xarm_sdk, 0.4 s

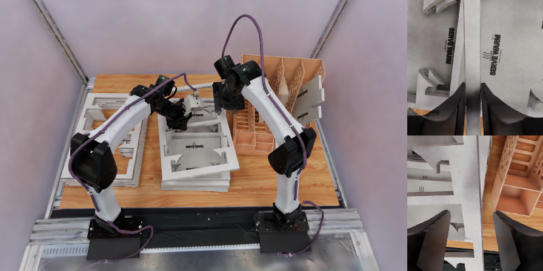R 367 -106 226, 37 9 -93, 7 -100 -6, 51. L 343 47 169, 7 -65 -75, -99 -13 2, 13. Camera -139 5 936, 49 -3 -87, -4 -100 2
right.set_servo_cartesian([367.1, -106.4, 225.8, -176.0, -21.8, 2.7])
right.set_gripper_position(517)
left.set_servo_cartesian([342.6, 47.1, 169.1, 178.4, -41.0, -81.6])
left.set_gripper_position(127)

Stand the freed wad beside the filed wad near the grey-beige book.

right.set_servo_cartesian([343.4, -110.6, 225.5, -175.9, -22.3, 17.9])
right.set_gripper_position(524)
left.set_servo_cartesian([337.1, 87.3, 168.6, 179.1, -39.0, -58.8])
left.set_gripper_position(0)
